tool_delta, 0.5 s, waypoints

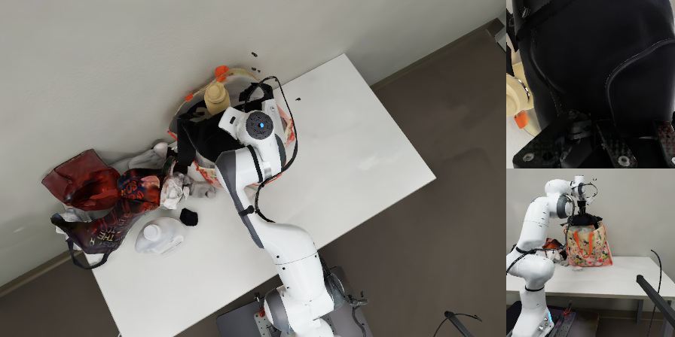R -38 1127 414, -16 95 27, 26 31 -92, 36. Camera 1599, 0 97 26, 100 0 0

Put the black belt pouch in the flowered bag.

R505489524496503503464
